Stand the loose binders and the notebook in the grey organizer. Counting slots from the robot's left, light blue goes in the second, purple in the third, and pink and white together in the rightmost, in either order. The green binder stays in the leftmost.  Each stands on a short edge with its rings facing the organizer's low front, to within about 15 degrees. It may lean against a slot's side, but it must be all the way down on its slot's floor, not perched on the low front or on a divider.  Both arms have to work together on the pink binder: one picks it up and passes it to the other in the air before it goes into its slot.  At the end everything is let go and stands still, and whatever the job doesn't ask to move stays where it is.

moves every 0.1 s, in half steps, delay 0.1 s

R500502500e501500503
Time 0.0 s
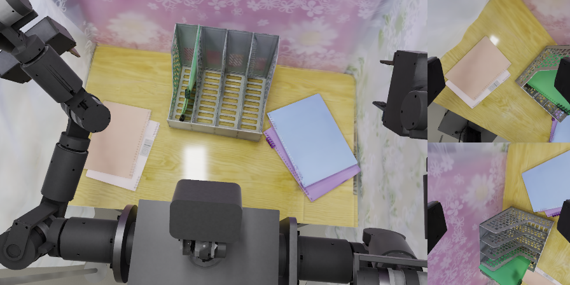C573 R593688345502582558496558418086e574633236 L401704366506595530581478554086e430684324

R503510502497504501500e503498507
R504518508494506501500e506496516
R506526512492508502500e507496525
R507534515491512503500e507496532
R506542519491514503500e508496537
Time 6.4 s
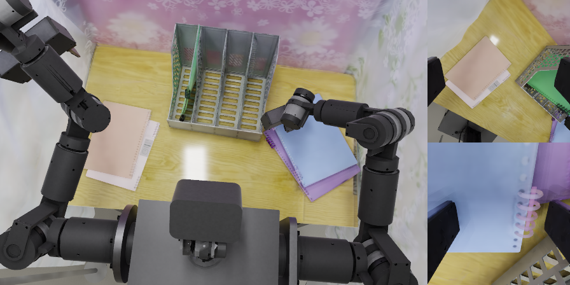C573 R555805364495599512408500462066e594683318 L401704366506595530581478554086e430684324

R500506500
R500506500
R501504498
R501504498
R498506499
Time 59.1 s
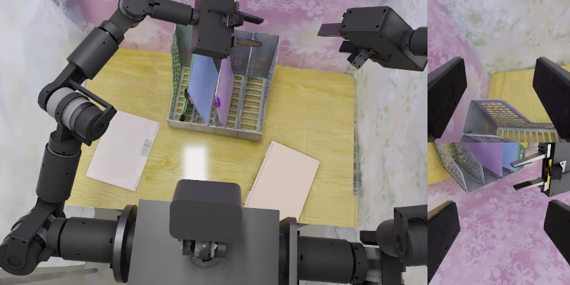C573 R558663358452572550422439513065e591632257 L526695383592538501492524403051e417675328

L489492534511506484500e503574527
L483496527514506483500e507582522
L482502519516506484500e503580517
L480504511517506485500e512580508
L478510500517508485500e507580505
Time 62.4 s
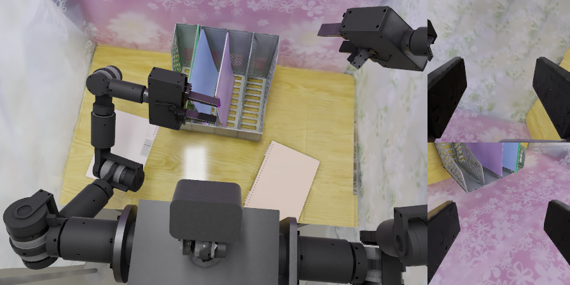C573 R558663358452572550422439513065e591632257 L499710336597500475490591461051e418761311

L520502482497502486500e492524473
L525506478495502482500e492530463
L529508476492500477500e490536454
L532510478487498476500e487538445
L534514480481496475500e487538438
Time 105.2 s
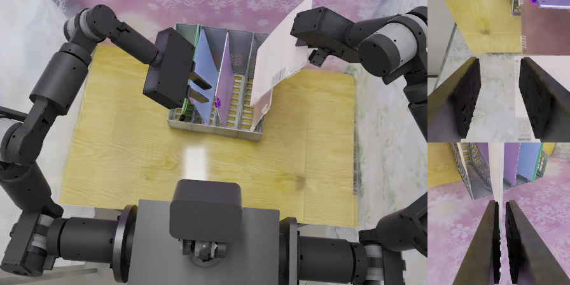C573 R545678365469584545411458517003e592636272 L492706346562578487517502598028e415642295

R476680559493512468498e443528568
R467704548495504465498e435540576
R457710526496494468498e434548574
R450692502497488473498e439550563
R453654487497486483498e453544547
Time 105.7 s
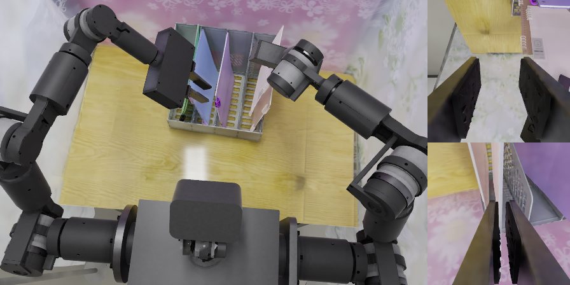C573 R536728376496591542404485523003e578644289 L492706346562578487517502598028e415642295

R469596486497488491498e471528528
R488536492498494496498e488512511
R497506498
hold
hold
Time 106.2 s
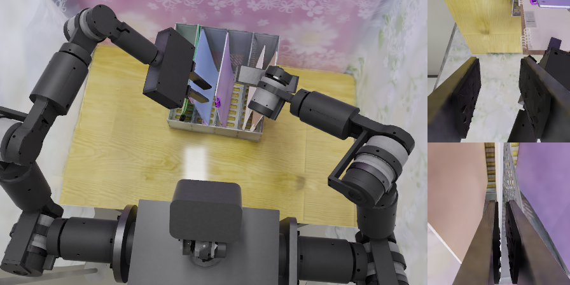C573 R530745374498591540402491517003e572650295 L492706346562578487517502598028e415642295

hold
R500500500500500500515
R500500500500500500515
hold
hold
hold
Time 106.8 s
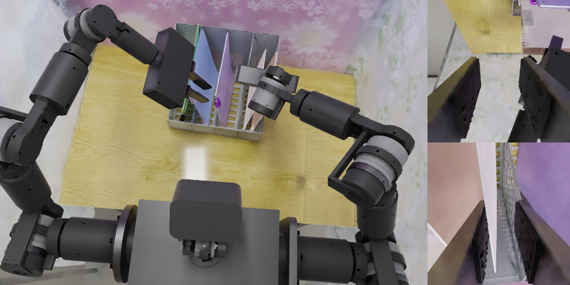C573 R530745374498591540402491517017e572650294 L492706346562578487517502598028e415642295

hold
R501454491
R501410481
R500396478502500501517
R500396478500500500517e530482484
R501442488e523496499
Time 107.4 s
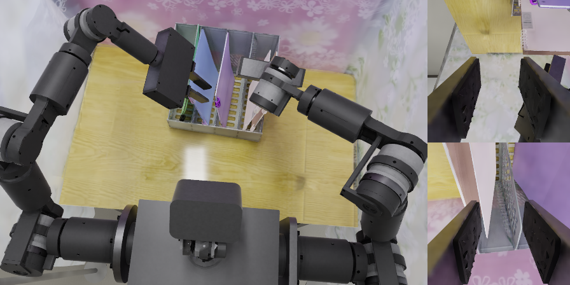C573 R530727371499591541402491517032e575645290 L492706346562578487517502598028e415642295

R501488498
hold
hold
hold
hold
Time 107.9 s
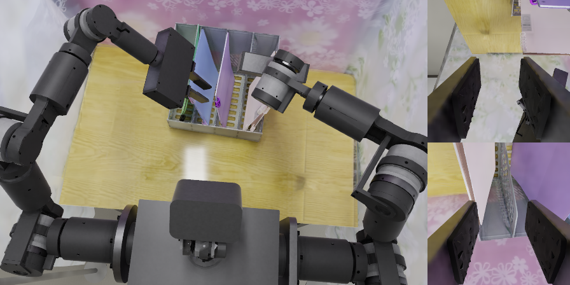C573 R530722370498591541402491517034e578645290 L492706346562578487517502598028e415642295

hold
hold
hold
hold
hold
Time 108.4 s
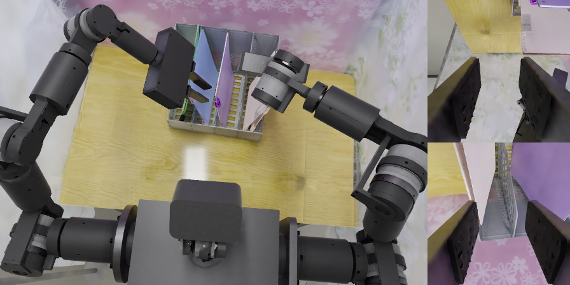C573 R530722370498591541402491517034e578645290 L492706346562578487517502598028e415642295

hold
hold
hold
hold
hold
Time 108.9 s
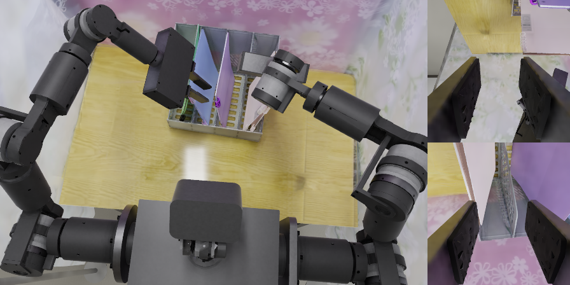C573 R530722370498591541402491517034e578645290 L492706346562578487517502598028e415642295

done
